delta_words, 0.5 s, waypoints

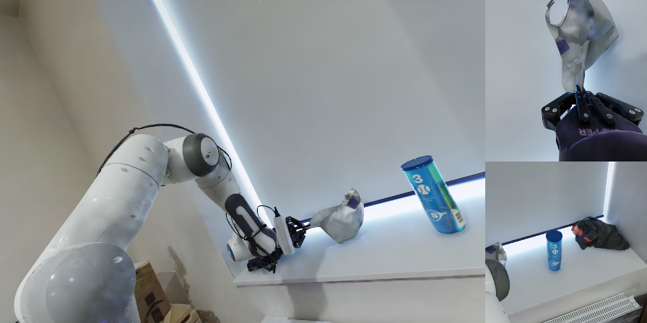R 132 331 1007, 89 26 38, -19 96 -20, 5. Camera 410, 2 -3 100, 89 45 0

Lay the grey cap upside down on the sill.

R down 6 tipright 1 close 5
